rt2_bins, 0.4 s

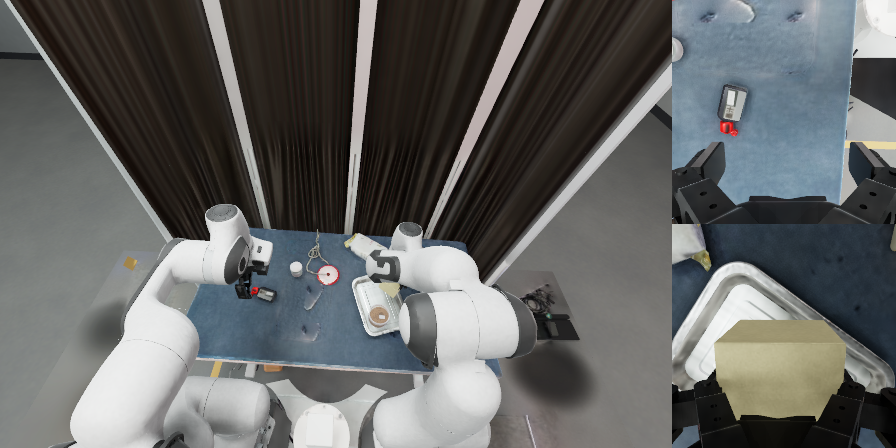R 481 -220 128, 0 0 -100, -60 -80 0, 58. L 330 250 321, -1 -1 -100, -100 -3 1, 85. Camera -94 -30 1161, 63 4 -78, 8 -100 1

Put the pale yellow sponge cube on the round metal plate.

0 178 65 134 128 128 128 202 128 128 128 128 128 128 0
